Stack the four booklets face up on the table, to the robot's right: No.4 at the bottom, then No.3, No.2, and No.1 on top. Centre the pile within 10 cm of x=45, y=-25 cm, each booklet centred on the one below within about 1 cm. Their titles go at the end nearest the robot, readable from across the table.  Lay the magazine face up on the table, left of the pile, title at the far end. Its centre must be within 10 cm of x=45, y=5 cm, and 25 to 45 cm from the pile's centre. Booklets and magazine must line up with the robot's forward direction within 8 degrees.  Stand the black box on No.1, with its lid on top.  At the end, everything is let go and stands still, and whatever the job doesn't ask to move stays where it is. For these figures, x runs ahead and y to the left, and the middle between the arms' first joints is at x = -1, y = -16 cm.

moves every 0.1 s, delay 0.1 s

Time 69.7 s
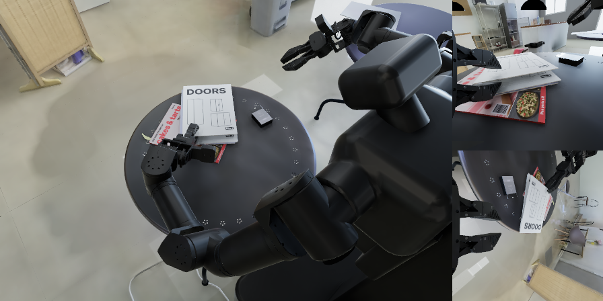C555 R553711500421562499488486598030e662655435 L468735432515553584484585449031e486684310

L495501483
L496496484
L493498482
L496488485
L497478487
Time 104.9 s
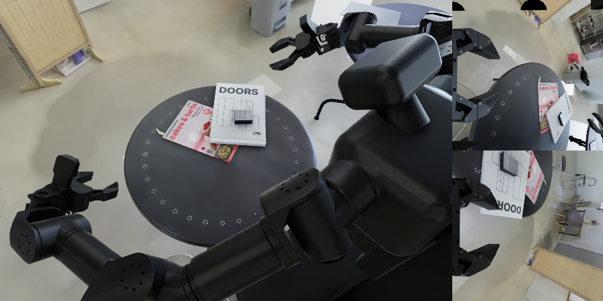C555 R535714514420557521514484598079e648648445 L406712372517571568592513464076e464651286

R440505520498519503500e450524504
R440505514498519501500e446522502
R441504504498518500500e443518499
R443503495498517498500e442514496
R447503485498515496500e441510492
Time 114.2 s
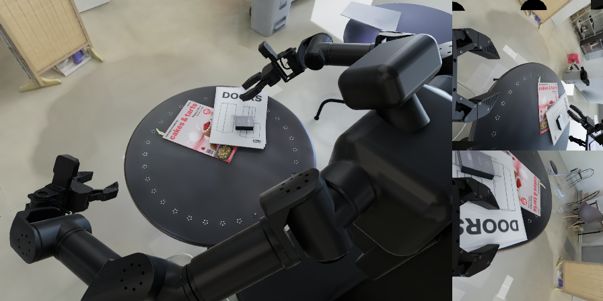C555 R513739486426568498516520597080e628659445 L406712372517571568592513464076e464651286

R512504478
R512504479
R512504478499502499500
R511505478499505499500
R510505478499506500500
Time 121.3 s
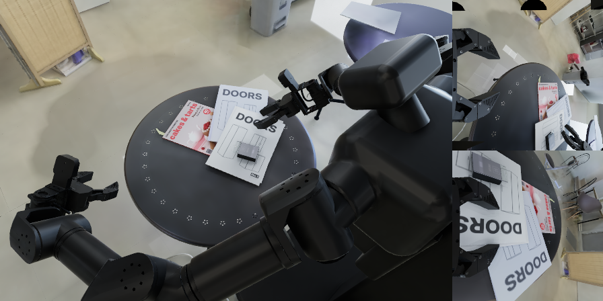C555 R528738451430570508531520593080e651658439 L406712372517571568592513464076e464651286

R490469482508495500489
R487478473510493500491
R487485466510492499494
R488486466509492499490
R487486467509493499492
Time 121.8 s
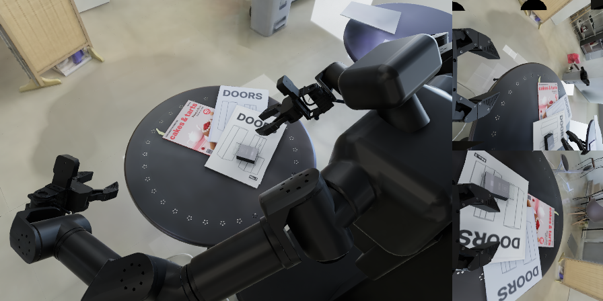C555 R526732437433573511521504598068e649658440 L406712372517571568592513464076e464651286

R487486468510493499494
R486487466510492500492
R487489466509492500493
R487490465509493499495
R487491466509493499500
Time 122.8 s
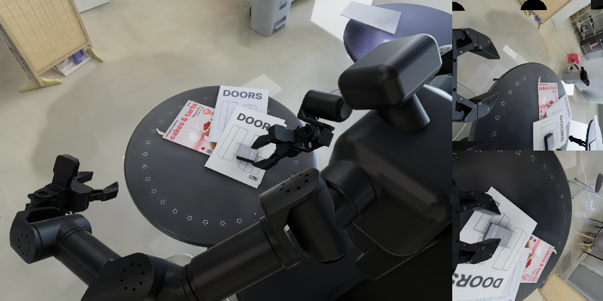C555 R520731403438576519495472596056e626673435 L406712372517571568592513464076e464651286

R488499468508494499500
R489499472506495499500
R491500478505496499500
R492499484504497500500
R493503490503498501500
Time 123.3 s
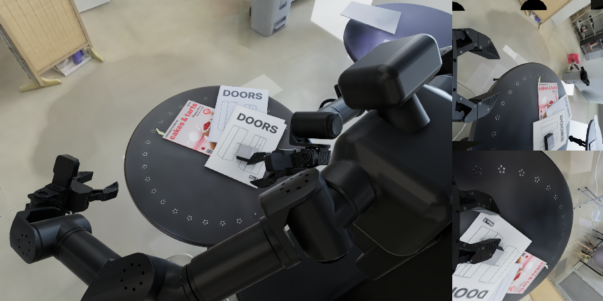C555 R517733388440577522483461590056e612680428 L406712372517571568592513464076e464651286

R494505495
R495505498
R494503499501500501500
R494502501
R494502502
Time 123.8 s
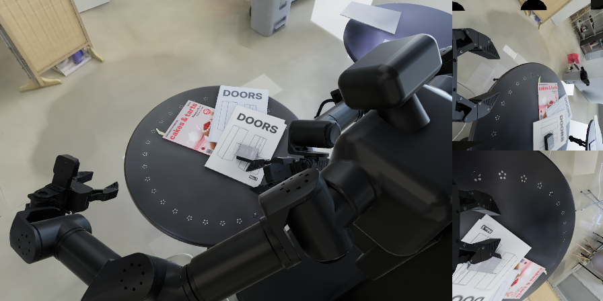C555 R517737385440577523481459589056e610681425 L406712372517571568592513464076e464651286

R494502504
R495502504
R495499504
R496497504
R496497504
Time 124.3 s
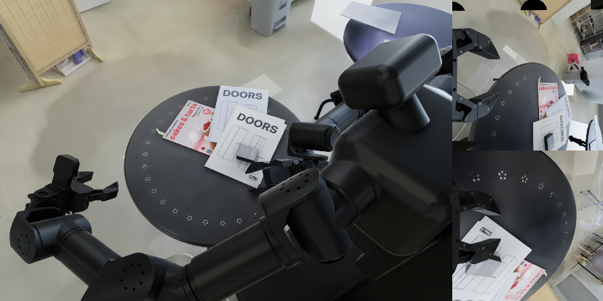C555 R516739385440576523481459589056e610682425 L406712372517571568592513464076e464651286

R496497504
R496497504
R496497504
R496497504
R497497503
R498498502
R498498501
hold
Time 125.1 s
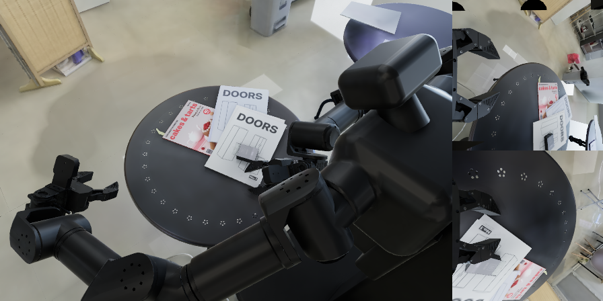C555 R516739386439576523482458589056e610681425 L406712372517571568592513464076e464651286

hold
hold
hold
R497500499
R494501499
R494501500
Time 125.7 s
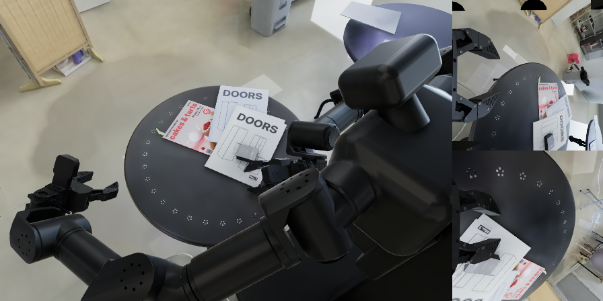C555 R514739386439576523482459589056e609681425 L406712372517571568592513464076e464651286

R495502501
R496503501
R498503501
hold
R501502500
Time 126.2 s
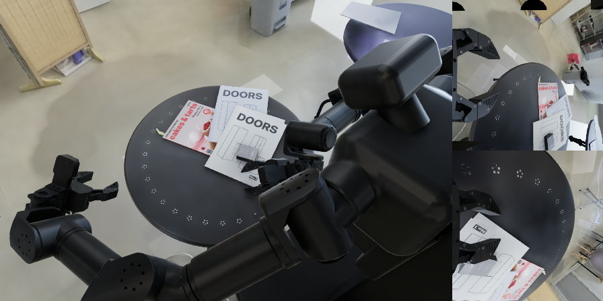C555 R513739386439576523482459589056e609681425 L406712372517571568592513464076e464651286

R501502500
R501502500
R501502500
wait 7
R504500504
R507498509
R509499514
R507499517
R506499519
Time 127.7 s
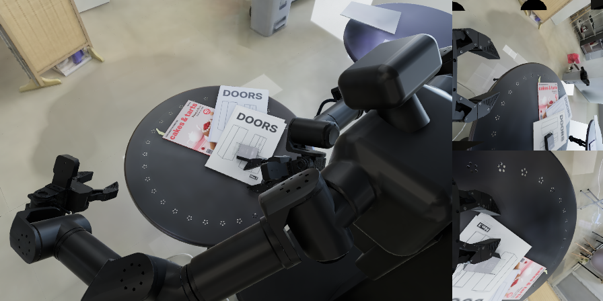C555 R515739390439576523482459589056e611679428 L406712372517571568592513464076e464651286

R505499519
R505499518
R504499516
R503499512
R502499507
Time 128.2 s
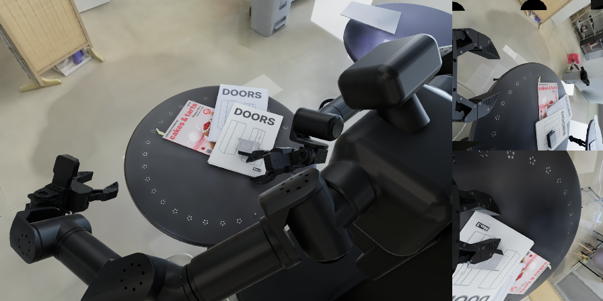C555 R518739397439576523482459589056e616676433 L406712372517571568592513464076e464651286

R502499506
R502499507
R502499509
R502499509
R502499509
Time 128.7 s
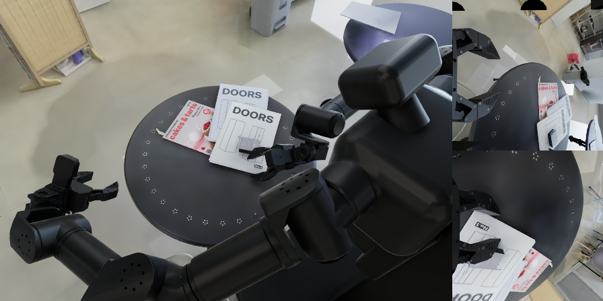C555 R519739400439576523482459589056e618674434 L406712372517571568592513464076e464651286

R501499506
R500499503
hold
hold
R500498508
R501497514
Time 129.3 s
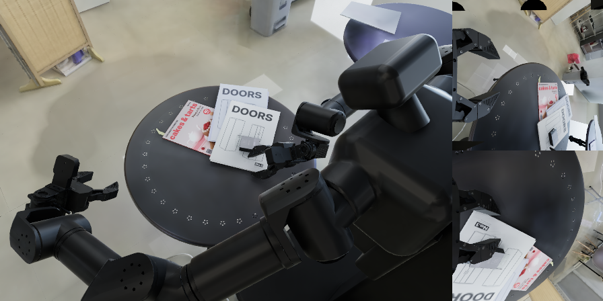C555 R519739402439576522482459589056e619673436 L406712372517571568592513464076e464651286

R500497520
R497497521
R496497520
R497498518
R497498514
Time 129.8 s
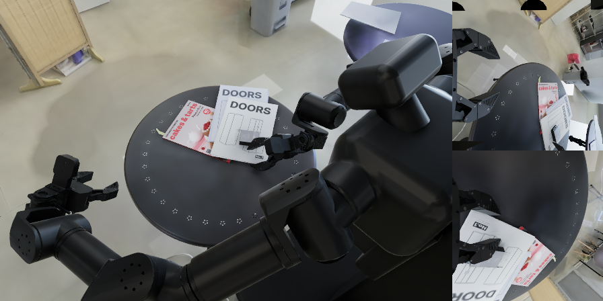C555 R519739411439576523482459589056e622669439 L406712372517571568592513464076e464651286

R498498508
R498498507
R498498507
R497498509
R497499508
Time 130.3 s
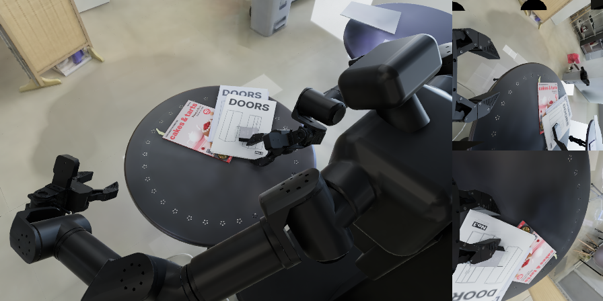C555 R518738414439576523482459589056e623667441 L406712372517571568592513464076e464651286

R497499509
R499499507
R499498504
R499498501
R499498500
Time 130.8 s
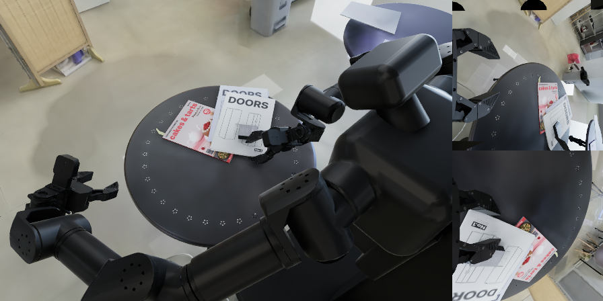C555 R517738417439576523482458589056e623666442 L406712372517571568592513464076e464651286

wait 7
R498500507
R496500513
R495500519
R495500518
R495500518
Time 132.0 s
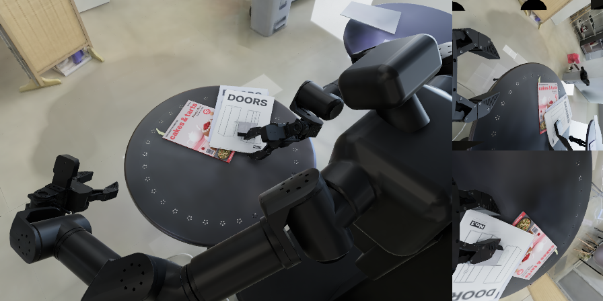C555 R516738422439576523482459589056e624664443 L406712372517571568592513464076e464651286

R496501516
R498501512
R498501509
R498501508
R498501509
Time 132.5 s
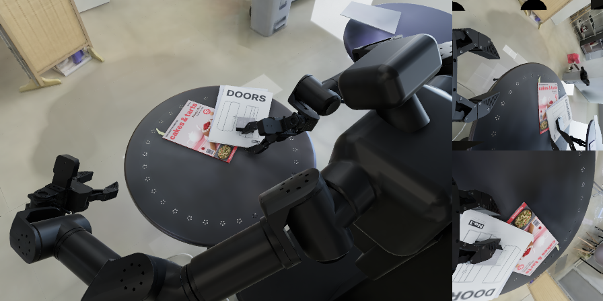C555 R514738427439576523482459589056e624662444 L406712372517571568592513464076e464651286

R499501507
R499501507
R499501507
R499501508
R499501505
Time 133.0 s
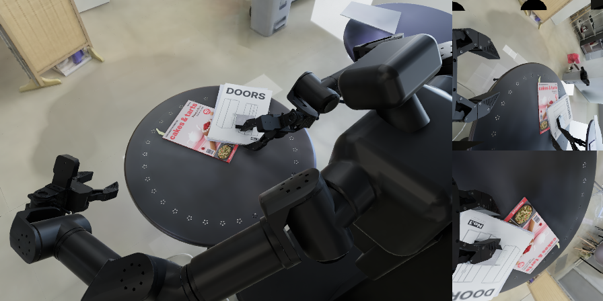C555 R513738430439576523482459589056e624661445 L406712372517571568592513464076e464651286

R500501502
hold
hold
hold
hold
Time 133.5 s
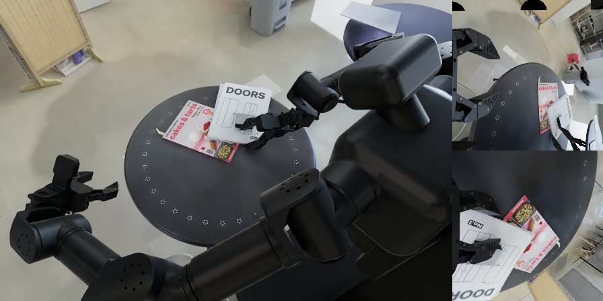C555 R513738431439576523482458589056e624660445 L406712372517571568592513464076e464651286

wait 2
R500499496
R499498491
R500478490501498497500
R502458494503497495500
R499453513508494493500
R504466525511492489500
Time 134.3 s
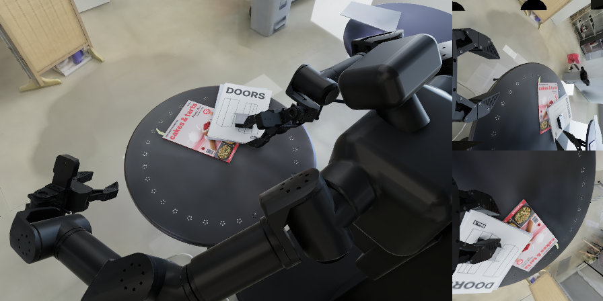C555 R516728430445580524474456586056e619656447 L406712372517571568592513464076e464651286

R507483532512492488504
R507496530512492488500
R511505531513492486505
R511505530512492486500e479466507
R511505531512492486500e479462506
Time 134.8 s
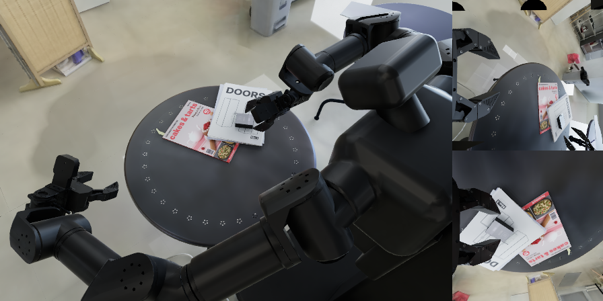C555 R521726444462586534451450571061e610643451 L406712372517571568592513464076e464651286

R511504533513491486500
R511504532513491487500
R513505532513492486500
R513505531513492486505e474470495
R512505531513491486505e471470492
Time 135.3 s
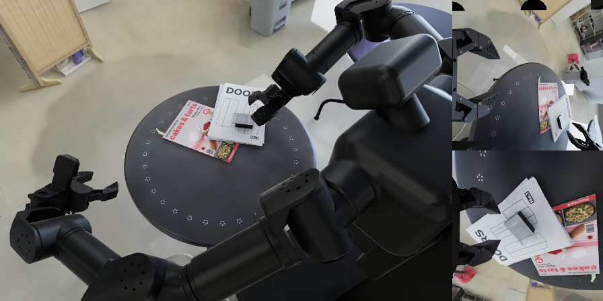C555 R527729459477585548429452551062e600629451 L406712372517571568592513464076e464651286

R513504533513492485505
R512504533513492486500
R511505532513491486500
R513506532513492486500
R512505530512492486500
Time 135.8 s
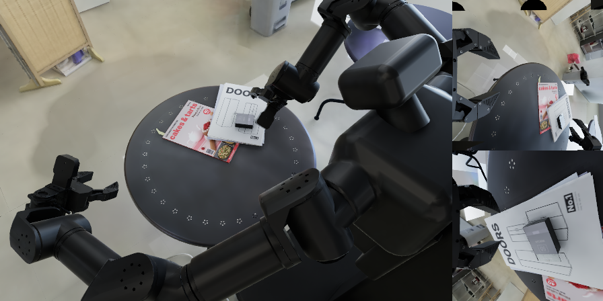C555 R534733475490577563412464530067e587620447 L406712372517571568592513464076e464651286

R511505526510493488500
R508502520508495491500
R507505515506496493505
R504506511505497495505
R505507509504498495500
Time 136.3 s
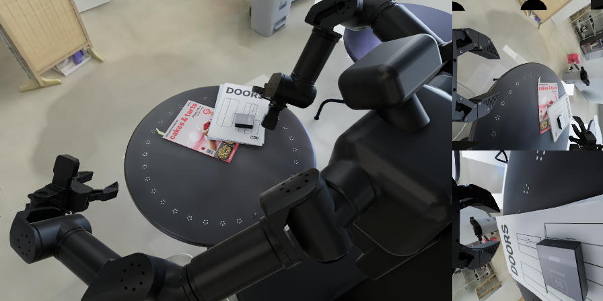C555 R538735485495569572405475518070e579620442 L406712372517571568592513464076e464651286

R504507506503498496500
R502504503501499498500
R502506500e505508504
R500507500e506511504
R503510499
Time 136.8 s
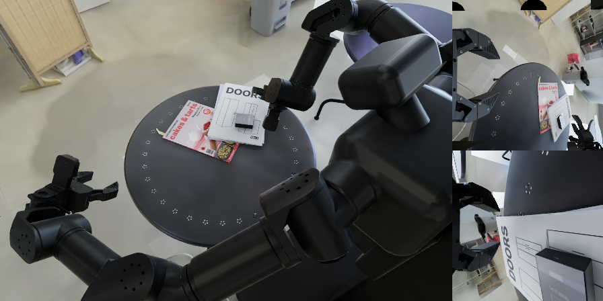C555 R538738487496568574404478515071e578623441 L406712372517571568592513464076e464651286

R501508499
R500505499
R500503498
R499502498
hold
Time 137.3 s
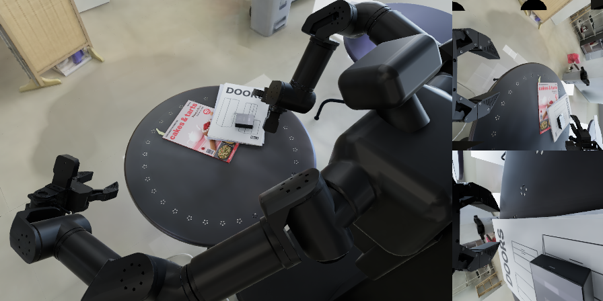C555 R539740487497568573404478516071e579625442 L406712372517571568592513464076e464651286

hold
hold
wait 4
R495499501
R490499502
R492500502
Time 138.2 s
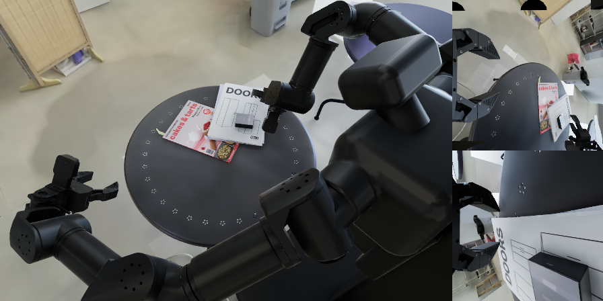C555 R537740487496568573404478516071e578625441 L406712372517571568592513464076e464651286

R494500503
R494501503
R496500503e505506503
R497500503e507506504
R499502503
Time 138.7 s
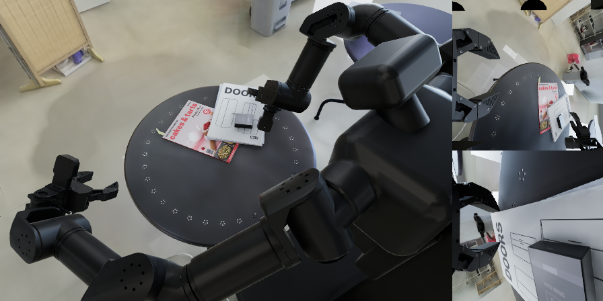C555 R534739488496568574404478515071e578626441 L406712372517571568592513464076e464651286

R497501502
R496500502
R495501503
R496501503e504506503
Re505505503
